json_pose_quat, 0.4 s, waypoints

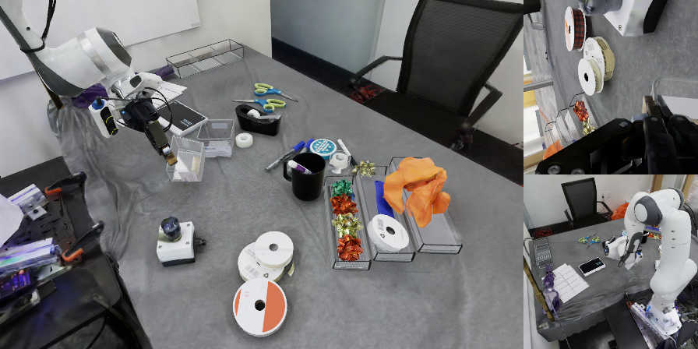R 405 -98 129, 6 -84 -54, 6 54 -84, 3. Camera 267 -716 612, 39 62 -68, 82 -58 -5
{"arm": {"position": [0.405, -0.098, 0.129], "rotation": [0.042, 0.010, 0.878, -0.477], "gripper": 0.003}}

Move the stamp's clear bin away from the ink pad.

{"arm": {"position": [0.406, -0.094, 0.113], "rotation": [0.117, 0.133, 0.808, -0.562], "gripper": 0.000}}
